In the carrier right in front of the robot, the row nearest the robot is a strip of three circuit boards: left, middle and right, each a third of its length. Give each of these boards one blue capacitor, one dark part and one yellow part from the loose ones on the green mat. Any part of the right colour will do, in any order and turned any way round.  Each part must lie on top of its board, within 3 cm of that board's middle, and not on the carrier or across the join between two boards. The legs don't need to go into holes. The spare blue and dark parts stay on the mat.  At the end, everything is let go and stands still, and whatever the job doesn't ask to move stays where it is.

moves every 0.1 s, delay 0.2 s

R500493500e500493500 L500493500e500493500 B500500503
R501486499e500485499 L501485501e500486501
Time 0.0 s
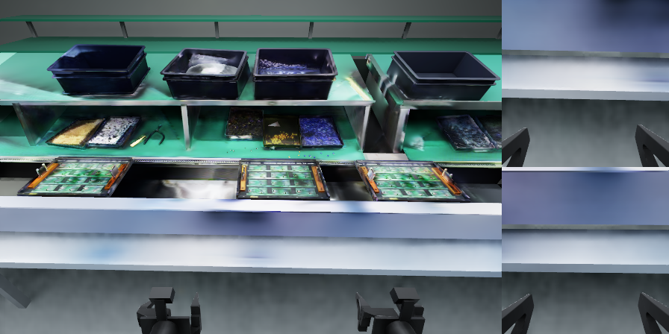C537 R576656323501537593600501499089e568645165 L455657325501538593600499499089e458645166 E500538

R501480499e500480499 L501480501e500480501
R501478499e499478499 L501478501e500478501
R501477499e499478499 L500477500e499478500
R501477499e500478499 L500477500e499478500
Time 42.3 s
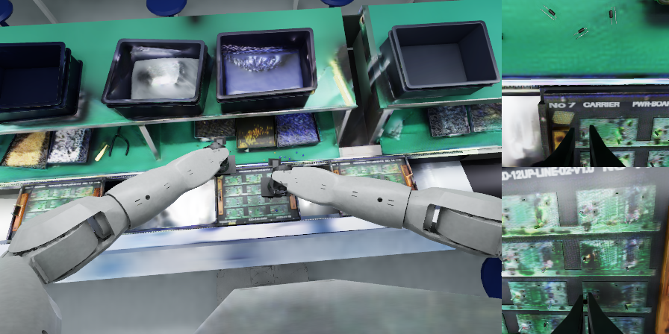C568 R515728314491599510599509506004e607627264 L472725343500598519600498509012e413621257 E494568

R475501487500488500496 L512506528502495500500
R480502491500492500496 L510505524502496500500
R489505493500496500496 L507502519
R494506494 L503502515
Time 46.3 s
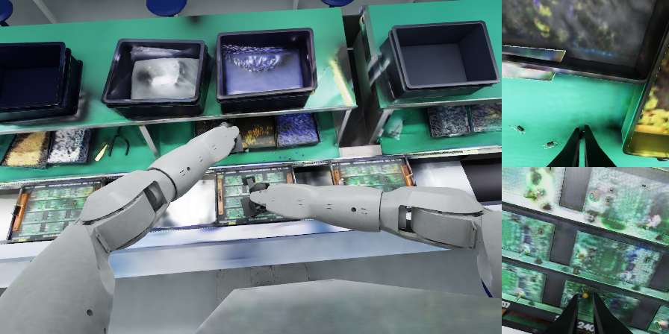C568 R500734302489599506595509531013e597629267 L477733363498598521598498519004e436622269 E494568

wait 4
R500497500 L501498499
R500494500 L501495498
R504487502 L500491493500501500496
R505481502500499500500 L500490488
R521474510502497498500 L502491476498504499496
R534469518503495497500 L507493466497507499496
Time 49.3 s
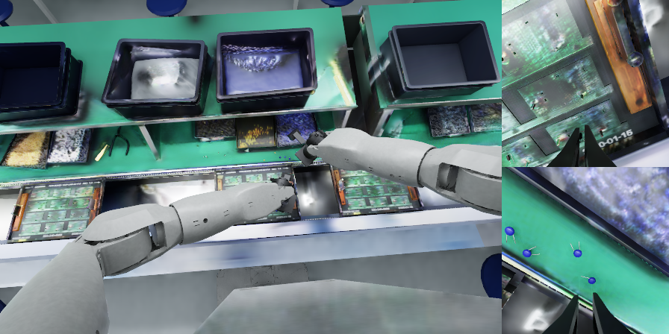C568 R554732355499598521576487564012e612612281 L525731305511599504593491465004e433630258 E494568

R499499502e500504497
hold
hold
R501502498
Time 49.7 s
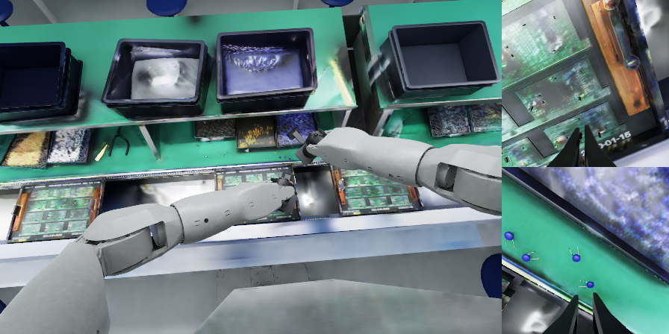C568 R553731356499598522576487564012e612612281 L526731305511599504593491465004e433630258 E494568

R500502499
hold
hold
hold
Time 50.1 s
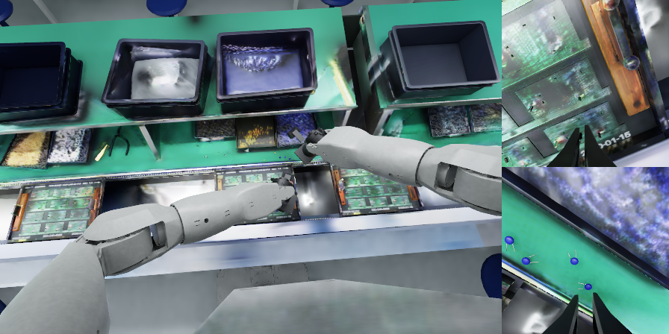C568 R553731357499598522576487564012e612612281 L526731305511599504593491465004e433630258 E494568

hold
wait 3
R500504501500500500517 L499504499
R498506503500500500517 L499506498
R497506503500500500510 L499506498
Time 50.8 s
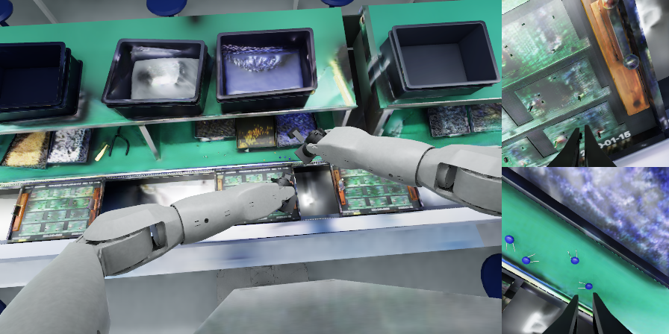C568 R553731357499598522576487564016e611612281 L526731305511599504593491465004e433630258 E494568

R494505502 L500506497
R494506502 L501506497
R495506503 L501506497
R496506502 L501506497
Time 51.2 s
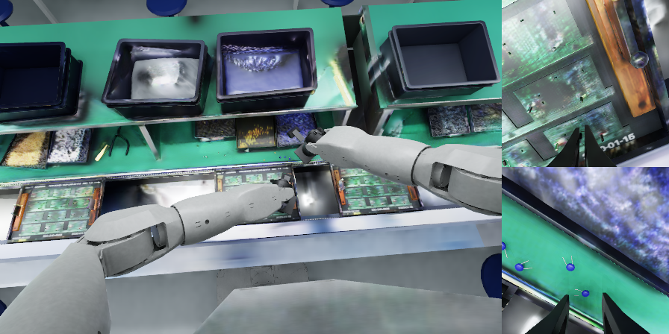C568 R553733358499598522576487564028e609613281 L525733304510599504593492465004e433630257 E494568

R497504501 L501504498
R498503500 L501502499
R498502500
hold
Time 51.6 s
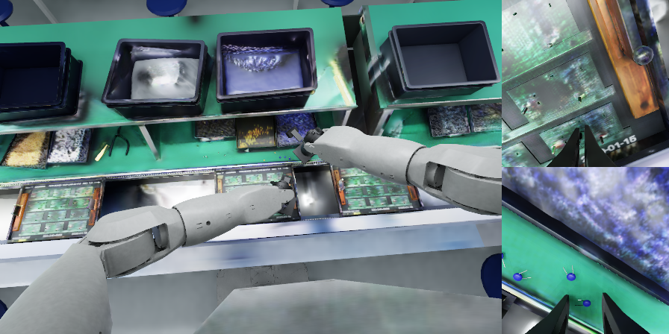C568 R552734359499598522576487564028e607614282 L525734303510599504593492465004e434631257 E494568

R499501499
R498501499
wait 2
R499502500
R500503501
R499503501
R500500500
R500500500
hold
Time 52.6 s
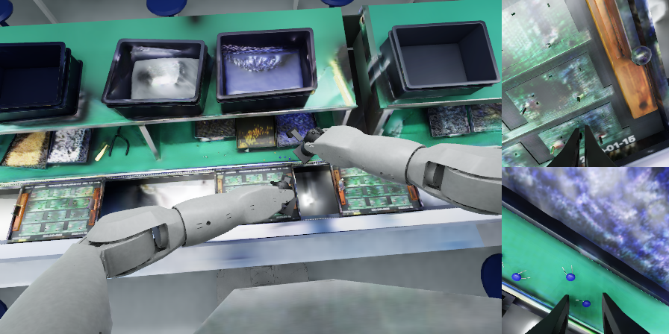C568 R552735359499598521576487564028e607614282 L525734303511599504593491465004e434631257 E494568

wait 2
R501501501500500500472 L500501500501500499514
R501501501500500500472 L499502500501500500507
R502501501500500499486 L498502500500500500505
R502501500500500499488
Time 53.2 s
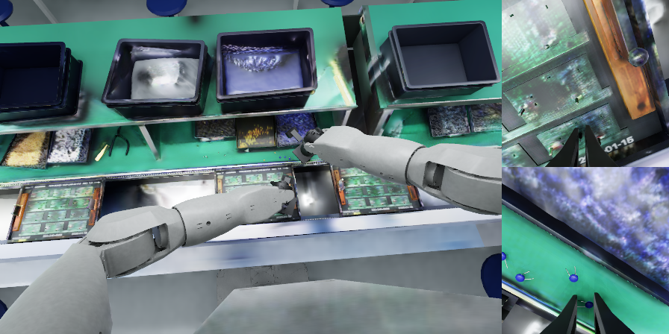C568 R552735359498598521576488564014e607614282 L526734303511599505593491465009e434631257 E494568

R501501500500500500488
R501501500500500500488
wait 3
R500498499 L500498500
R500495498 L500494500
R497489498499501500490 L495487501501501501500
R495486497 L492480502
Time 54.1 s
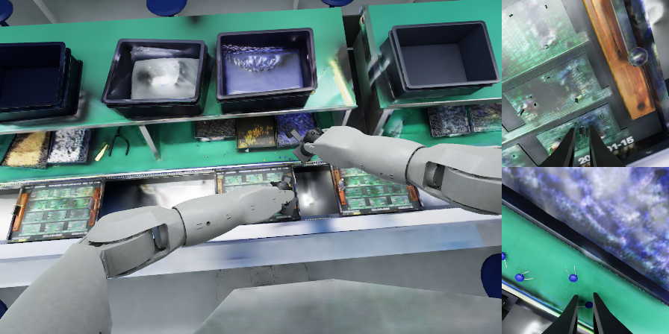C568 R552734358498598521576487564013e607614282 L526734303511599505593491465012e433630257 E494568

R484482491499504502490 L475474506502505502500
R475482481498506503490 L459469513503508503500
R466486469496507504490 L436472521505510505500
R464494455495507504490 L424478524505511506500
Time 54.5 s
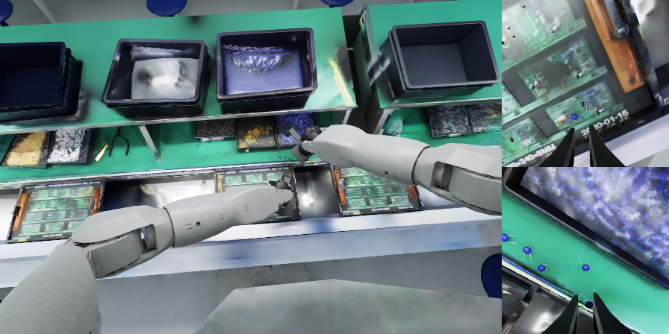C568 R548728357499598521578488561013e610613280 L522726302511599504591491460012e426627257 E494568

R463501446494507504490 L419487526505512507500
R464504445494507504490e499513486 L419492528505512506500
R465505447494507503490e496511490 L425498535505512506500
R465502454496507503490 L428501540505511506500
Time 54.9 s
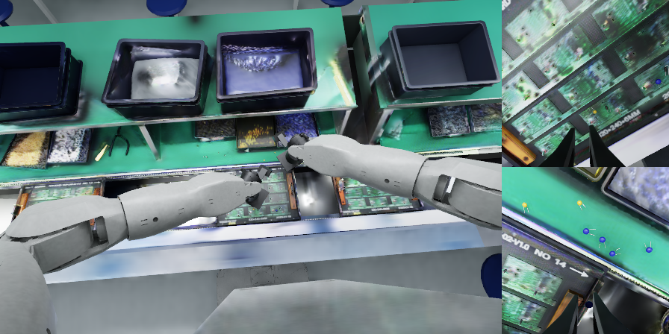C568 R533723341496599516585495552013e611618275 L496719310506599509583500444012e408616260 E494568

R461499459497507504490 L440508553506511506500e491485508
R458503453496507505490 L450513563506511505500e505494512
R460508449495507505490 L472518564505510505500
R463511446494507504490e486517485 L496519558503510504500
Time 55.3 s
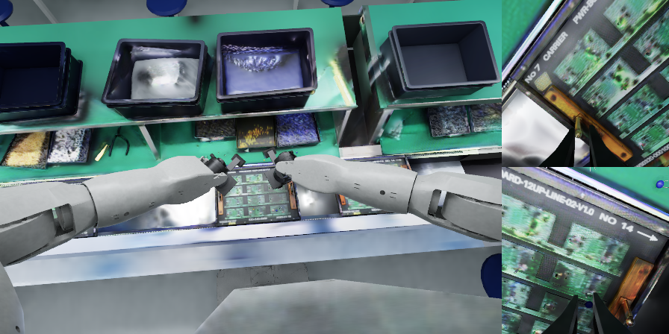C568 R521724325495599512590499543013e609623270 L470721327502599515571509430012e400606263 E494568

R468511454495506503490e487513489 L514511555504509503500e541514523
R472509465497505503490 L522504551505508502500e539518515
R479506479499504502490 L515507531503504501500
R486507483498503502490 L508515511499503501500
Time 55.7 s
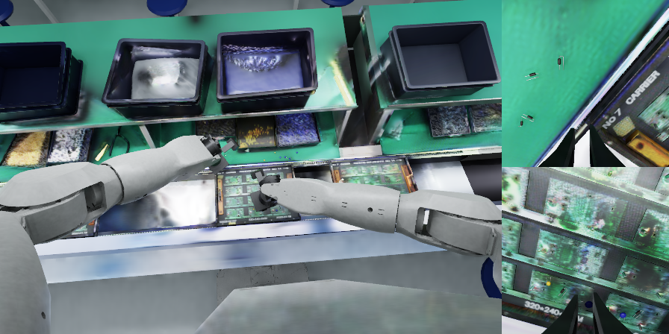C568 R508729305491599506594506534013e604629264 L466726350499598521561517422012e411607271 E494568

R491507488 L503510508
R494506492 L500504513e512511497
R497506495 L502501510e509512494
R497505497e498498506 L501503504
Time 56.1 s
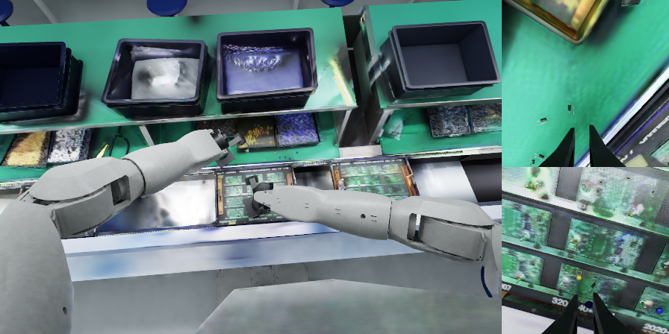C568 R503730301489599506595508531013e601631262 L470730356499598521557517420012e419611274 E494568

R498503499e499498507 L502507494
R498501499 L501505497
R497498505
R498498504
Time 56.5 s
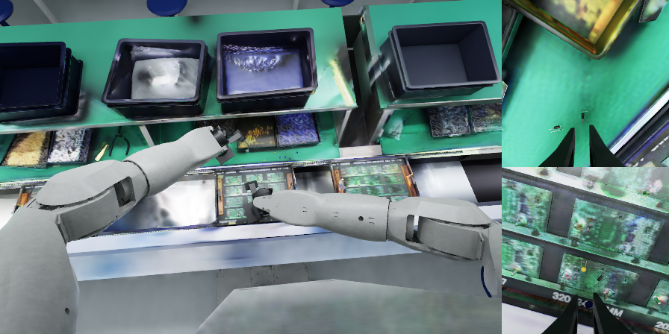C568 R503732297490599504595508532013e600631262 L470730358499598521558518420012e421613273 E494568

hold
hold
hold
hold
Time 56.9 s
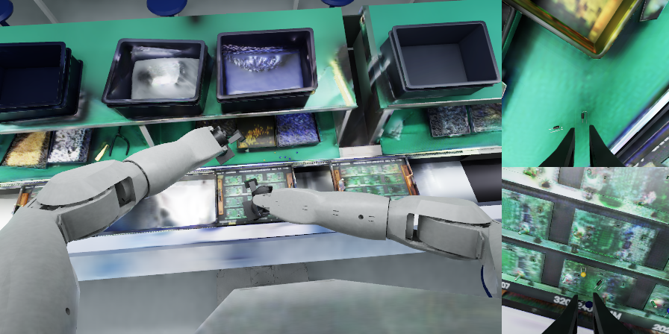C568 R502732299489599505595509531013e600631262 L470730358499598521558518420012e421613273 E494568

hold
hold
R500504499 L501504501500500500512
R499506498 L503506502500500500512
R499505498 L503505502501500500507
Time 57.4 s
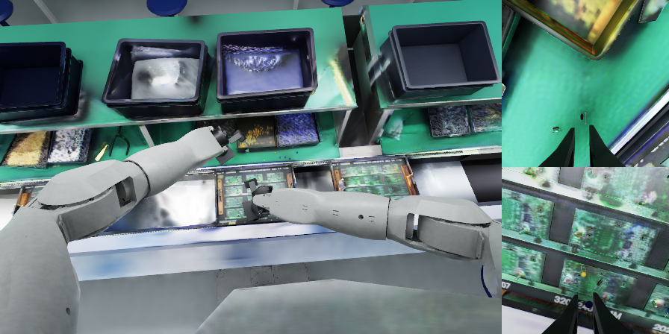C568 R502732299489599505595509531013e600631262 L470730358499598521558518420014e422613273 E494568

R500504498 L505505502
R500505498 L504507502
R501506498e498498506 L503507503e510510496
R501506498e498497507 L504506503e509510495
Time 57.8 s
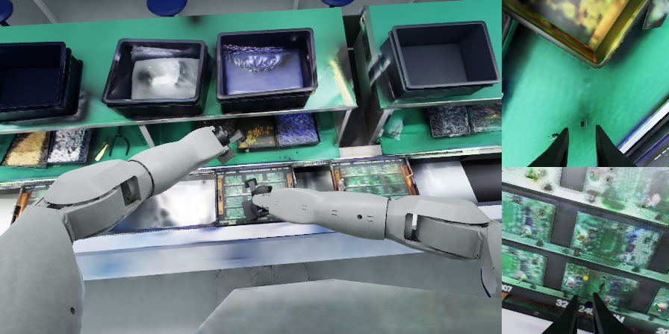C568 R502732299489599505595509530013e599631262 L470732359499598521558518421023e424614273 E494568

R500504498 L503506498
R499500504 L502505496
R499500504 L501503498
hold
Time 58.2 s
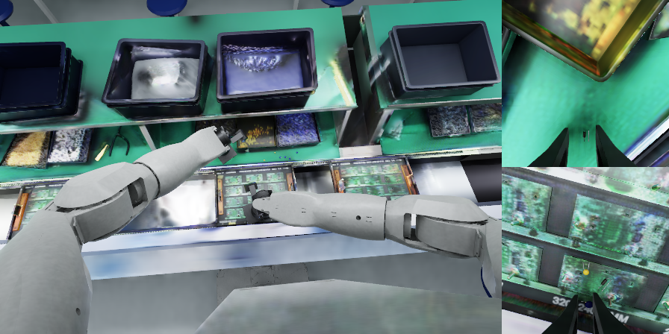C568 R502735296489599504595509531013e599631263 L471733360498598522558519420023e427616273 E494568

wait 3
L500502500
L500503500
L500503501
L500500500
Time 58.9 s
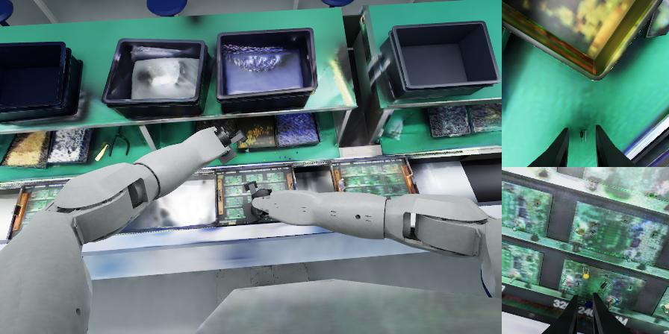C568 R502734297489599505595509531013e599631264 L471733360499598522558518420023e427616272 E494568

hold
hold
hold
R500501500501500500514 L499501501500500500477
R500501500501500500507 L500501501500500500477
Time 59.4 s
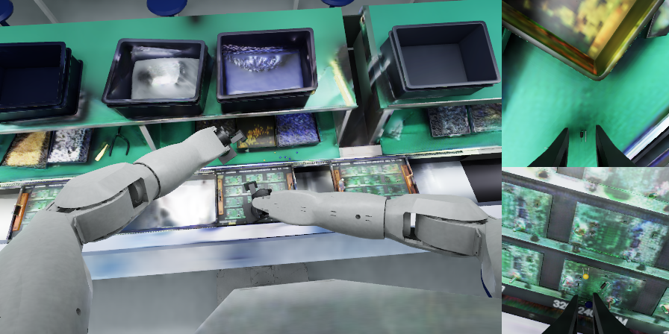C568 R502734297489599505595509531013e599631264 L471733360499598521558518420023e427616272 E494568

R500501499500500500505 L500501500500500500490
hold
hold
hold
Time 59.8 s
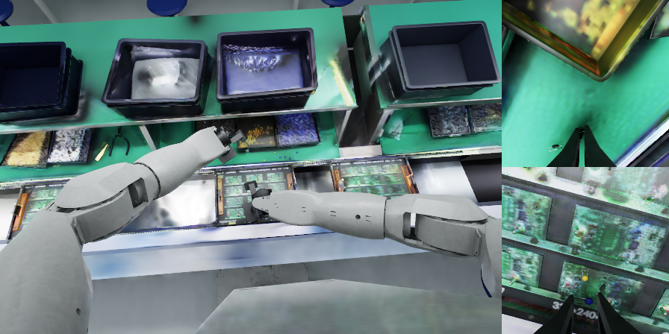C568 R502734298489599506595509531020e599631264 L471733360498598522558519420004e427616272 E494568

hold
R501498500 L500498499
R500494500 L500494498
R505490504500501500500 L501491493499498500496
R509487511501501500500 L499489489499495500496
R523488529503503498500 L501488478499490497496
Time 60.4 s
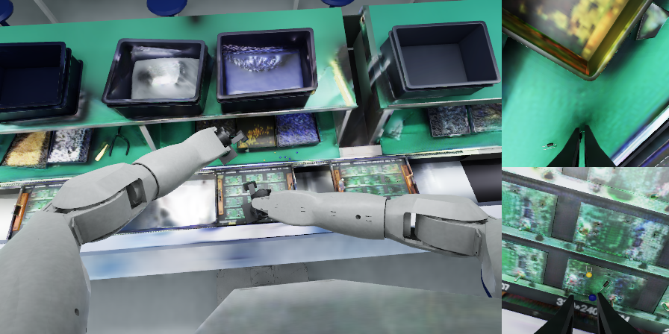C568 R501733297489599505595509531020e600630264 L472732358499598521558518420004e425616271 E494568

R531488542504505498500e517485515 L504491463497486496496
R536491556504507497500e515484517 L506498445494482495496
R538492566505507497500 L508502436493481495496
R533496569505507498500 L512504431493479493496
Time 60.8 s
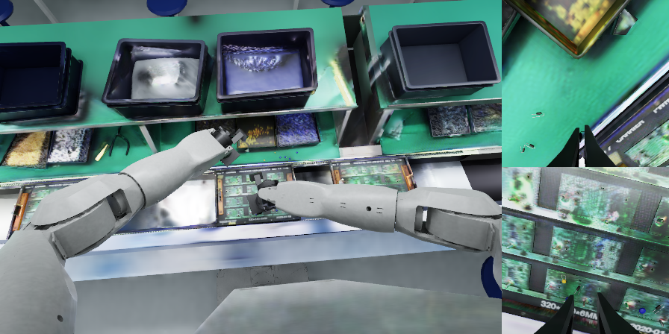C568 R508728307490599508596507527020e604627267 L474725351500598520571514431004e418618264 E494568

R529498567505507498500 L513505431493479493496
R523501566505507497500 L511507436494479494496
R516502565505506497500 L512508434494478494496
R503503553504504499500 L513511436494479494496e489512458
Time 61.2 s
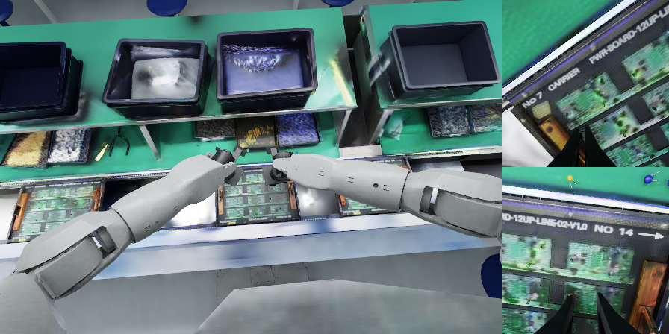C568 R522727333495599516598502517020e605622273 L478725329504599513588503452004e412626247 E494568

R496504543503503500500 L513513436494479493496e487506465
R494505529502502500500e475505506 L506513451495486496496
R493505521e477506503 L498512474498492499496
R496509510 L499507491500496500496
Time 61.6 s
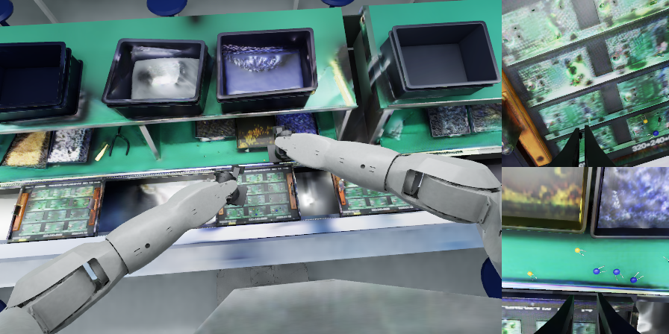C568 R526728354498598521599499511020e597620279 L484728308510599507597492476004e409630234 E494568

R498511504 L499505497e494495508
R499507503 L499505498e492492513
R499504502 L496502503
R499503501 L492498510
